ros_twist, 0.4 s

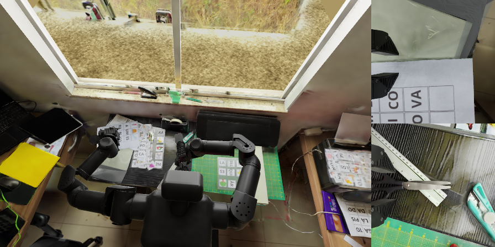R 333 19 39, 1 3 -100, 26 -97 -3, 47. L 409 474 46, 2 1 -100, 98 22 2, 31. Camera -91 -24 1310, 50 3 -87, 8 -100 1

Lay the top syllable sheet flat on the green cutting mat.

right_twist: {linear: {x: -0.003, y: 0.005, z: -0.007}, angular: {x: -0.02, y: 0.00, z: -0.02}}
right_gripper: {position: 0.046}
left_twist: {linear: {x: 0.000, y: 0.008, z: -0.007}, angular: {x: -0.04, y: 0.04, z: 0.10}}
left_gripper: {position: 0.030}
